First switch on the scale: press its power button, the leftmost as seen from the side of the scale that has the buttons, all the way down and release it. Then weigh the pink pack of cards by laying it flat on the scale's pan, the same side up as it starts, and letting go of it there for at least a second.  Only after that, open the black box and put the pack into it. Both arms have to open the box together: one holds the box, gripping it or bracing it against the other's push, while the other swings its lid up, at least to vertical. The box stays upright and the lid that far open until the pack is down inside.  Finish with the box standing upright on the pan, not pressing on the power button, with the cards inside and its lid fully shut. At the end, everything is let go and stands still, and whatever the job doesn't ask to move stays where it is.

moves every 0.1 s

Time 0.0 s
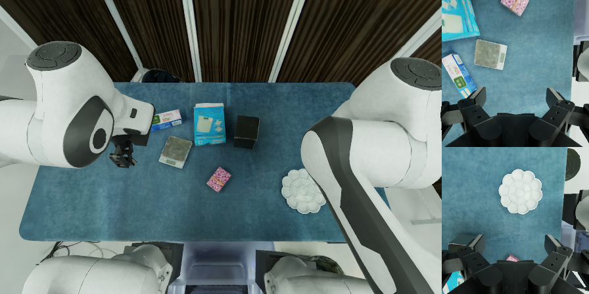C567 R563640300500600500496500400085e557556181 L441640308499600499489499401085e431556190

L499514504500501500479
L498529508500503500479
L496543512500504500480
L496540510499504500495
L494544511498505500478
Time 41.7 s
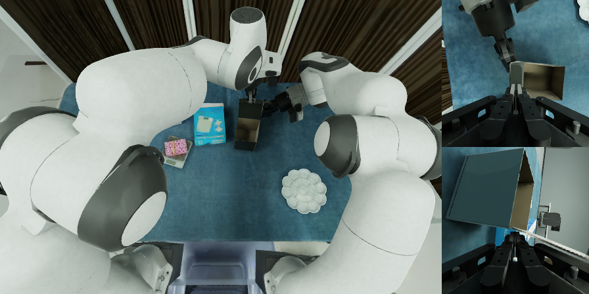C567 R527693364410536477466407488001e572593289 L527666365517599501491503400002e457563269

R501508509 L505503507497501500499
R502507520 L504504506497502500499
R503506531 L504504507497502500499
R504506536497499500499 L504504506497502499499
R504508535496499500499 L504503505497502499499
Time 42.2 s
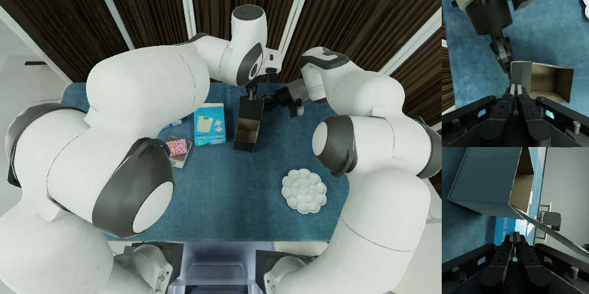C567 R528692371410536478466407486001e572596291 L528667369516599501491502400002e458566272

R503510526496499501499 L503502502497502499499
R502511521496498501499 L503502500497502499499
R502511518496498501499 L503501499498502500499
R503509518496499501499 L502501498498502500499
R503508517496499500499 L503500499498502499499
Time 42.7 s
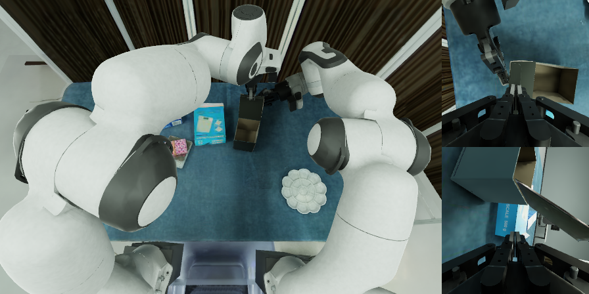C567 R528692377410536477466407486001e572603293 L528668370516599500491502400002e459567274

R503508515496499500499 L503499499498502499499
R503508514496499500499 L503499499498502499499
R503508513496499501499 L503500499498502499499
R503509512496499501499 L503500499498502499499
R503510509496499501499 L503499499498502499499
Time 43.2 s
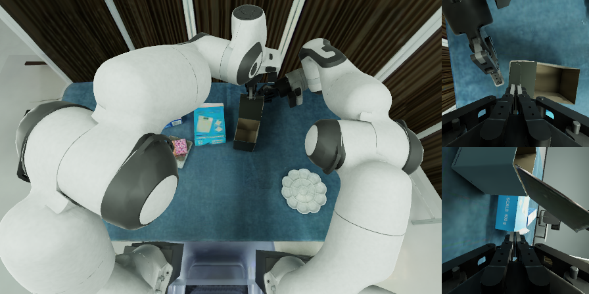C567 R528691381410536477466407486001e573606294 L528669371516599500491502400002e459568274

R503510506496499500499 L503499498498502499499
R503510504495499500499 L503498498498502499499
R503509503495499500499 L503498497498502499499
R503508502496499500499 L503498497498502499499
R503509502496499500499 L503498497498502499499
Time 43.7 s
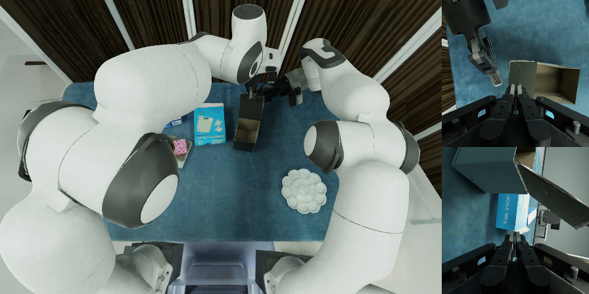C567 R528692382409536477466407488001e573609295 L528669371516599500491501400002e459568275

R503508502497499500499 L503499497
R503506503 L503499498
R503501505 L502500498
R502497505
R500495503
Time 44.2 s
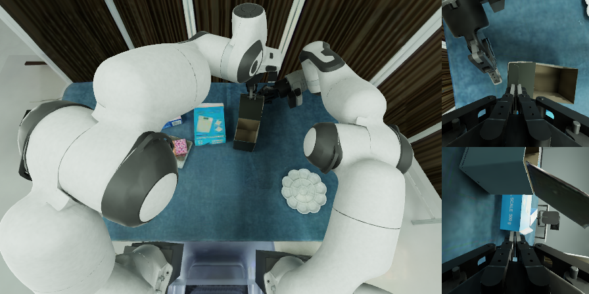C567 R530694382409534475467406490001e574613296 L529669371516599499489500401002e459568275

R499496501
R499498499
R499500497
R499500497
R499500497
R499500497
R499500497
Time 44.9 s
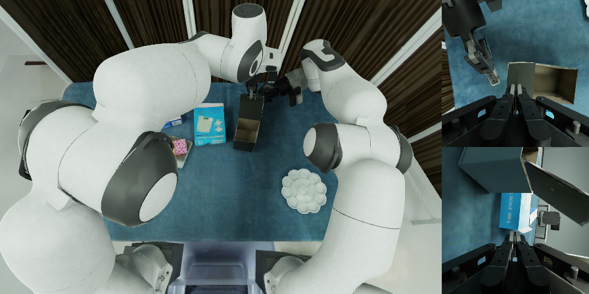C567 R530694383410535475467406489001e574613296 L529669371517599498489500401002e459568275

R499500497
R499500497
R499499498
hold
hold
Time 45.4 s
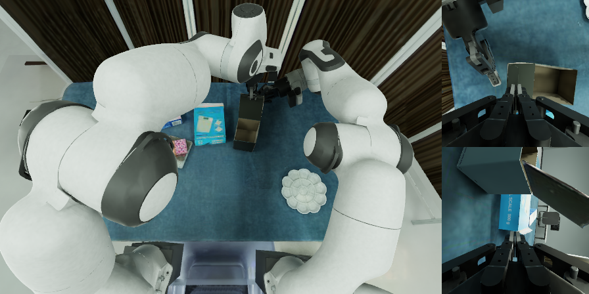C567 R529693382410535475467406490001e574613296 L529669371517599498489500401002e459568275

hold
hold
R501502501
R501503501
R501503501
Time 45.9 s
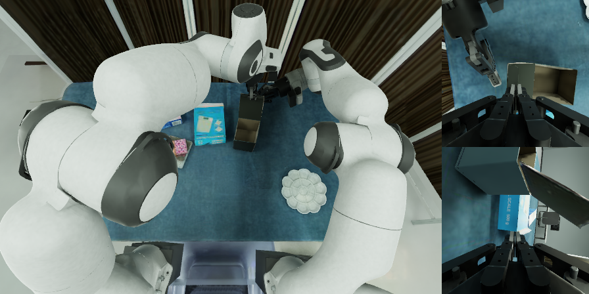C567 R529693382410535475467406490001e574612295 L529669371517599498489500401002e459568275

R501503501
R500502501
hold
hold
hold
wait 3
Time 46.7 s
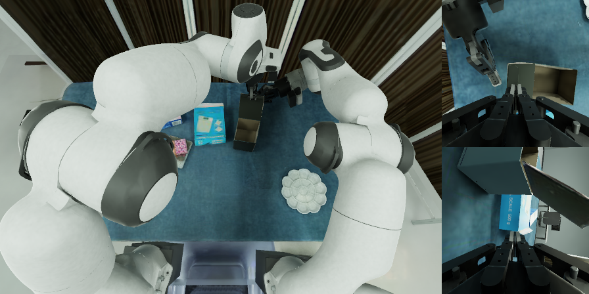C567 R529694382410535475466406489001e574612296 L529669371517599498489500401002e458568275

R511496511 L494491492500500499514
R521492521 L489482484500499498512
R524490524 L486479481500499498512
R531487515500500497514 L474486479501498496514
R536487504500499494513 L463495478501497493514
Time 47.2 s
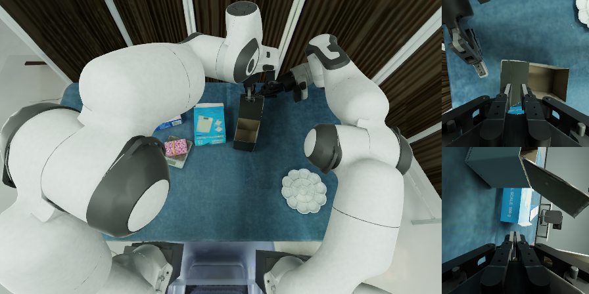C567 R535691387410538477464408487007e576614296 L526665367521598497490499400020e456565271

R539486494500499491513 L455505478502496491513
R540480486501499489516 L449511477502496491515
R540475480501499488514 L449513476502496491514
R539474474502499487514 L452512474502496491513
R527480477501499491500 L467505479502497493500
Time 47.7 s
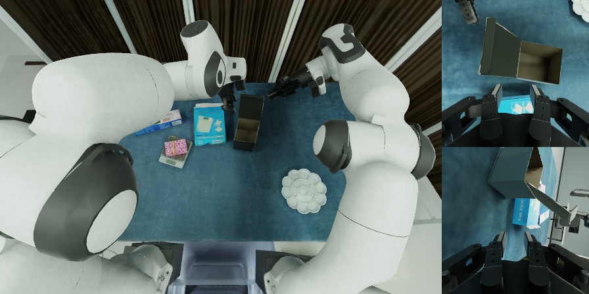C567 R550685384417551478451414484028e577605293 L509671362533594499495501400041e448559265

R526482475501500491514 L468505480502497493514
R527484474502500490514 L468504480502496493514
R531485473502500488514 L463507480502496491513
R523488477502500491500 L470505483502497494500
R522486475502500490515 L467506483502497494514
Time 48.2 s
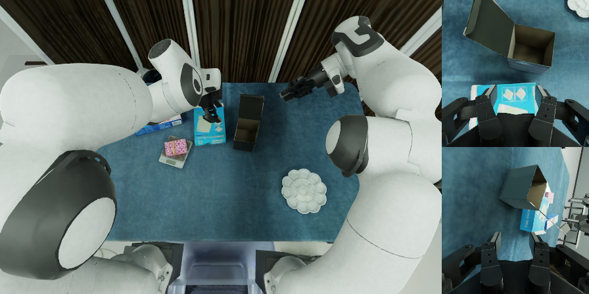C567 R562679378424561480441421482042e577591287 L497675356543590501500501400055e444556260

R523486473502499489515 L467506483502497494514
R526486470502499487514 L463507481503496492513
R519488476501499490500 L471505484502497494500
R518487474502500490514 L468505483502497494514
R519487471502500489514 L467505483502497494514
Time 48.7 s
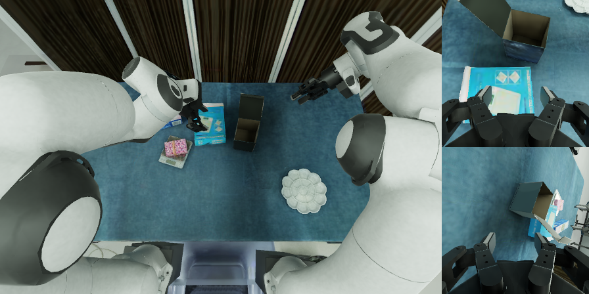C567 R571674370432571482432430479063e575579280 L485680352552586504505502400076e440554258

R523488466503499487514 L463507482502496492513
R516489472502499491500 L470504484501497494500
R515488469502500491514 L468504483501498493500
R515488466502500489514 L468504483501498492500
R518489462502500487514 L464505482501497490500
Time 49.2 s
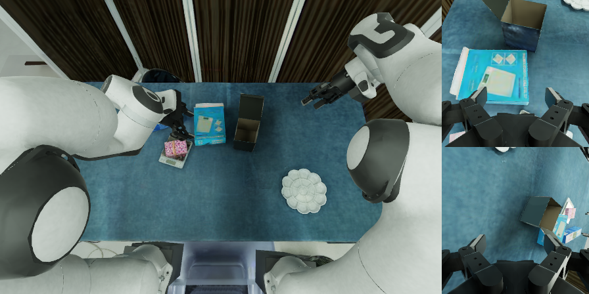C567 R580670361443580485423441477084e572569271 L472684347559580508509503400083e437554257

R512491469502499490500 L472503485500498493500
R510489466502499490500 L470504485500498493500
R511490463503500489500 L469504485501497492500
R514490458503500487500 L465507484501497490500
R509491466502500491500 L473506486501498492500
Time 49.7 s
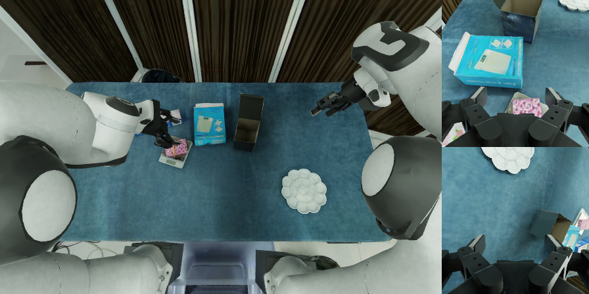C567 R586667349454588487416452474084e570560259 L459687342567574512514503401083e432554257

R509489464502500491500 L470508486500498492500
R511489462502501489500 L470511487500497491500
R514489459503501487500 L466515486500497490500
R509491467502502490500 L473514490499498492500
R507489467502502490500 L472516490499498492500
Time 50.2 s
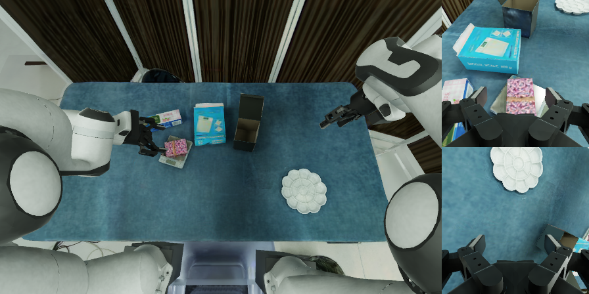C567 R591664337465593490411463472084e568553244 L446690337573567515518503402083e427555258

R507489469502502490500 L475515492499498492500
R509491471502502490500 L477515493499499492500
R508491474502503491500 L477514495500499493500
R507492478502503492500 L480513497500499494500
R505493484501503494500 L486511499499500495500
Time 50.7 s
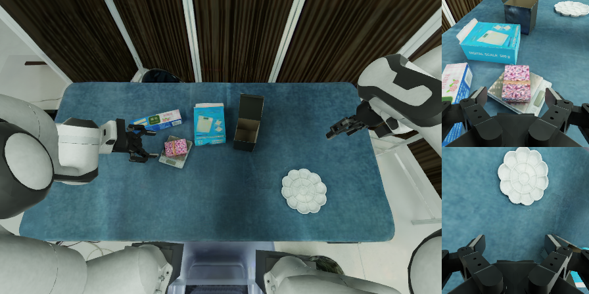C567 R594662327474596493408473470084e567549233 L438693333577561518522502402083e422557262

R503495490500503495500 L493512502499500496500
R502496495500503497500 L499512503499501497500
R503498499499503497500 L502514504499501497500
R503498501499503497500 L503514504499501497500
R503498501499503497500 L503515504499501497500
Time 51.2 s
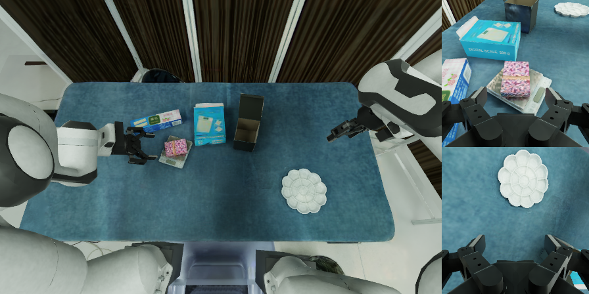C567 R594661325475597494408474471084e567549229 L437696332578559519522501403083e420558264

R503498501499503497500 L504515504499501497500
R502498501 L503513505
R500498501 L503510505
R499498501 L502507505
R499498501 L502505505
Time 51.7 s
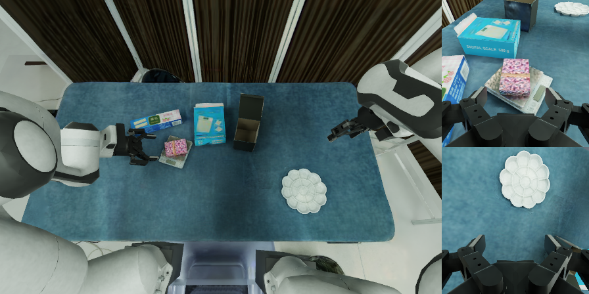C567 R595661325477597494407476473084e567549229 L437699332579559518522501403083e419560267

L502504505
L502504504
L502505504
L501505503
L501503501
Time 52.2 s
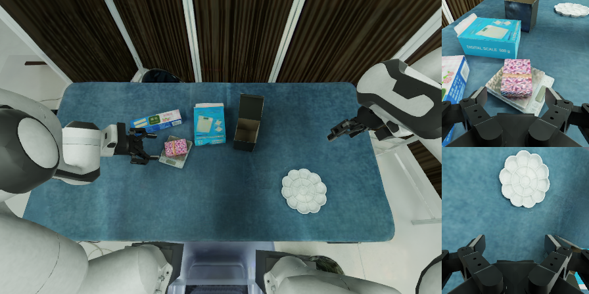C567 R595661325477597494407476473084e567549229 L438700333580558518522500402083e419561268

hold
hold
L499498499
L499497499
L500498499
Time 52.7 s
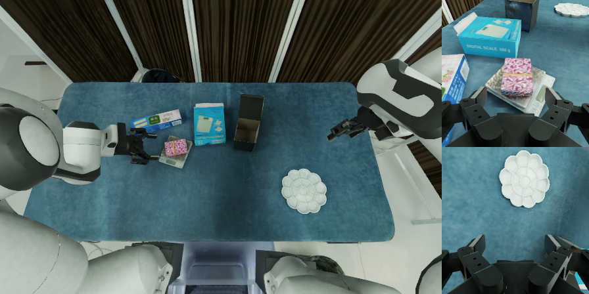C567 R595661325477597494407476473084e567549229 L438700333580557518522500402083e418562269

L500498499
L501498499
L500498499
L500498499
L500498499
L500498499
L500498499
L500498499
L500498499
L500498499
L500498499
L500498499
hold
L500499498
L501500498
L501500498
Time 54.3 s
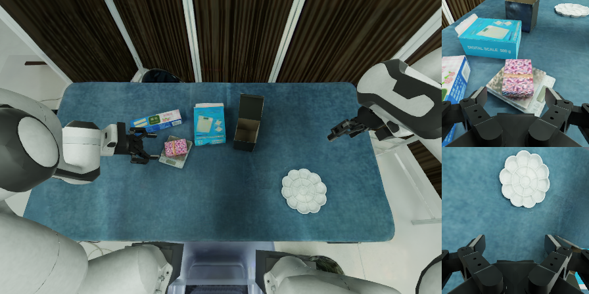C567 R595661325477597494407476473084e567549229 L438700334580557518522500402083e419561269

L500501498
hold
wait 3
L506508501
L513516502500502500500
L520524504
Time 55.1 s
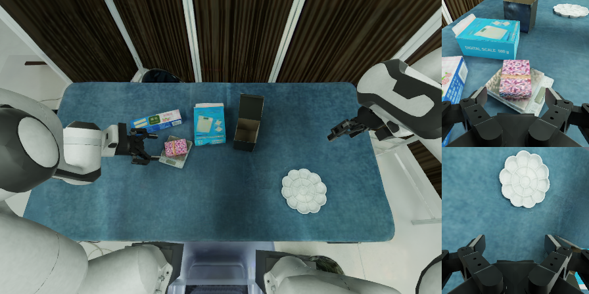C567 R595661325477597494407476473084e567549229 L439700333580557517521500402083e419562269

L525532507
L519530507
L513526506
L505520507
L500515509
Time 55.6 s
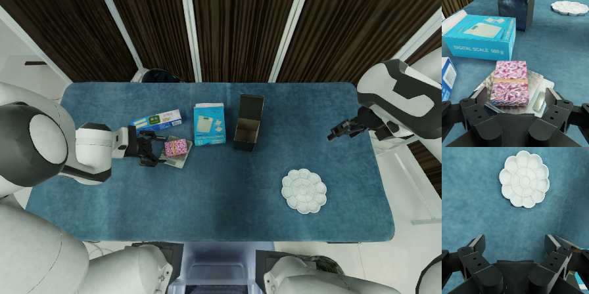C567 R595661325477597494407476473084e567549229 L445704332580557515519499402083e420564272

L499513510
L500513510
L500513508500499500460
L501511506500500500460
L501508503500500500460
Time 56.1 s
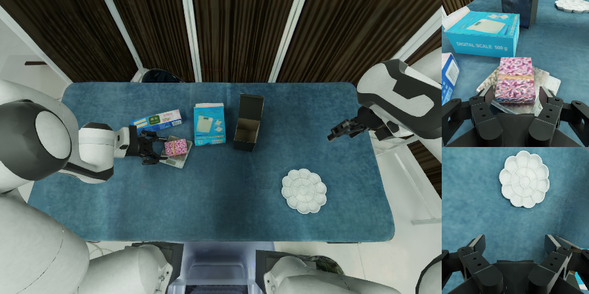C567 R595661325477597494407476473084e567549229 L445707334580557516520500402061e419565275

L501503502500500500460
L499499500500500501460
L499499500500500501460
L499499500500500501460
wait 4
L499480499
L499461499
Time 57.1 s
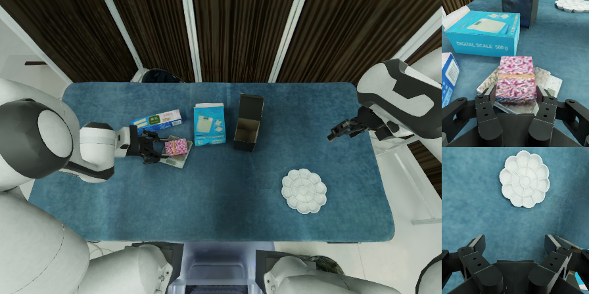C567 R595661325477597494407476473084e567549229 L445707335580557516520500402056e420565274

L499440499500501507490
L499422496500502514490
L500431491500502513490
L503426485500502516490
L504428479500502519490
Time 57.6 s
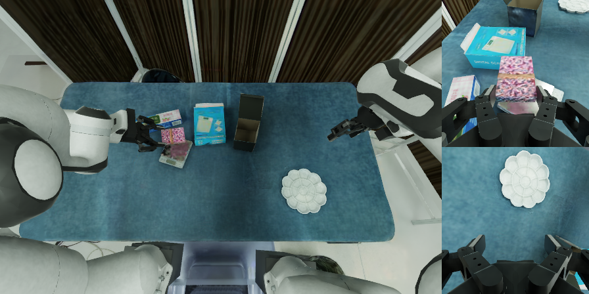C567 R595661325477597494407476473084e567549229 L444689340572567517517506402056e426555259

L511434479499503522490
L519437482500503524490
L531449484499504524490
L537461485499504523490
L530475485498503519490
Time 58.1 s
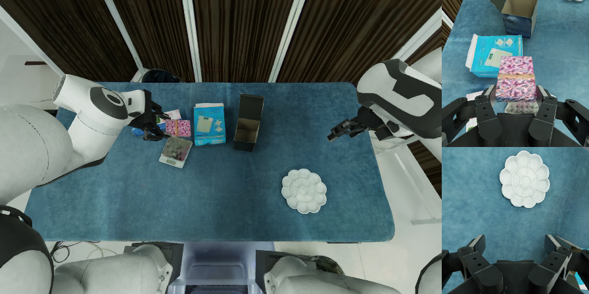C567 R595661325477597494407476473084e567549229 L455670340553584513509510401056e435548238

L529485487498502517490
L528491489498502518490
L528493491498502518490
L533491494498502518490
L536490497499502518490
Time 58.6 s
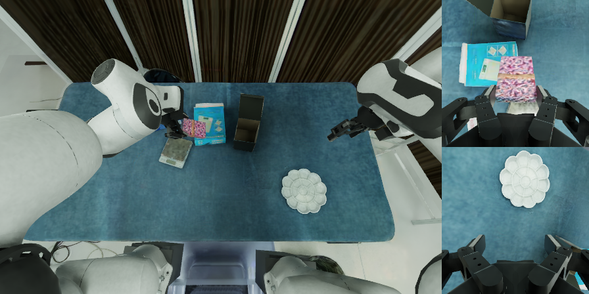C567 R595661325477597494407476473084e567549229 L470668340536593509502509400056e440548235

L535490500499502518490
L535492503499501518490
L536494505499501518490
L535497507499501518490
L537500509498502518490
